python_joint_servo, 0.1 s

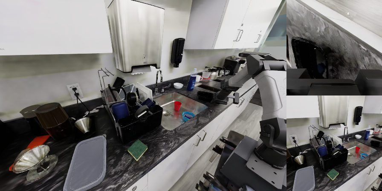R joints -55 142 91 -6 4 95, 351 -447 181, 26 -48 -84, -40 73 -55, 39. Camera 84 463 620, 75 -47 -47, -53 -84 -1
arm.servo_j([-0.962, 2.483, 1.596, -0.105, 0.067, 1.663])
arm.gripper.move(0.039)

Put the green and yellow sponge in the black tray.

arm.servo_j([-0.946, 2.305, 1.480, -0.125, 0.069, 1.628])
arm.gripper.move(0.038)
